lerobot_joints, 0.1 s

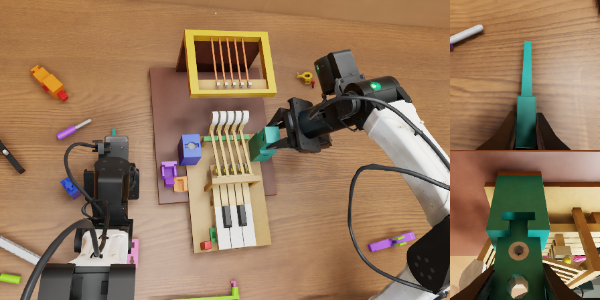R joints 14 115 95 -64 -30 102, 376 -75 133, -2 50 -86, -100 -5 0, 35. L joints -3 96 24 27 -4 -2, 353 237 15, 70 2 -71, 2 -100 -1, 15. Camera 140 206 860, 27 -23 -93, -6 -97 23
{"right_j1.pos": 13.7, "right_j2.pos": 114.8, "right_j3.pos": 94.5, "right_j4.pos": -64.4, "right_j5.pos": -29.6, "right_j6.pos": 102.1, "right_grip.pos": 36, "left_j1.pos": -3.0, "left_j2.pos": 96.5, "left_j3.pos": 23.9, "left_j4.pos": 27.1, "left_j5.pos": -3.9, "left_j6.pos": -2.2, "left_grip.pos": 16}

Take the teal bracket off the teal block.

{"right_j1.pos": 12.4, "right_j2.pos": 114.1, "right_j3.pos": 94.5, "right_j4.pos": -65.1, "right_j5.pos": -29.7, "right_j6.pos": 100.6, "right_grip.pos": 0, "left_j1.pos": -3.0, "left_j2.pos": 96.5, "left_j3.pos": 23.9, "left_j4.pos": 27.1, "left_j5.pos": -3.9, "left_j6.pos": -2.2, "left_grip.pos": 0}
